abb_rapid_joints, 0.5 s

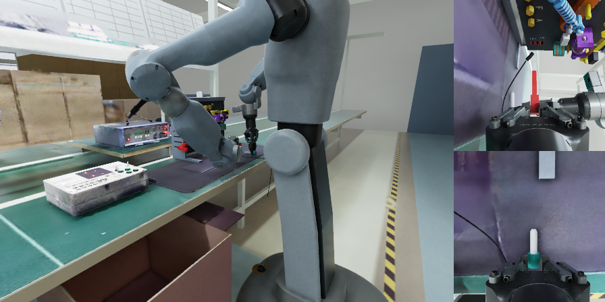R joints 44 44 -114 112 156 -23 43, 304 -224 14, -13 2 -99, 1 -100 -2, 19. L joints 5 -47 94 -103 -144 -17 39, 311 -93 78, 38 -92 -10, 7 -8 99, 14. Camera -273 801 309, 57 -79 -24, -81 -59 0
T_ROB_R: MoveAbsJ [43.7,44.0,-113.8,112.2,156.4,-22.6,43.3], vmax, fine, tool0;
T_ROB_R: g_MoveTo 19.4;
T_ROB_L: MoveAbsJ [5.2,-47.0,94.4,-103.3,-144.5,-16.6,38.9], vmax, fine, tool0;
T_ROB_L: g_MoveTo 13.8;

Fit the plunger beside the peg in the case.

T_ROB_R: MoveAbsJ [48.4,42.1,-113.8,115.6,159.2,-24.1,46.2], vmax, fine, tool0;
T_ROB_R: g_MoveTo 0.0;
T_ROB_L: g_MoveTo 0.0;
